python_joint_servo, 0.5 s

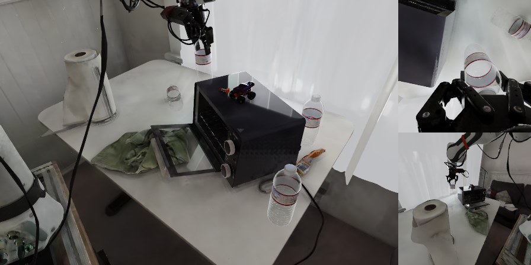R joints 10 29 9 -88 -11 125 23, 701 202 274, 15 -2 -99, -1 100 -2, 62. Camera 155 -573 634, 42 66 -62, 81 -58 -6
arm.servo_j([0.176, 0.501, 0.153, -1.541, -0.191, 2.189, 0.403])
arm.gripper.move(0.062)

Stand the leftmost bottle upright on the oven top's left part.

arm.servo_j([0.174, 0.502, 0.161, -1.500, -0.156, 2.144, 0.367])
arm.gripper.move(0.023)
